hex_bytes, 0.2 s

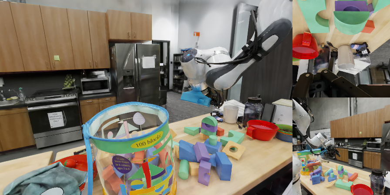R 327 231 734, 48 74 47, -66 -5 75, 88. Camera 461, -1 24 97, 100 4 0

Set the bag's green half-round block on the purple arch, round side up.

80A7FC7FE7F27F77FD003
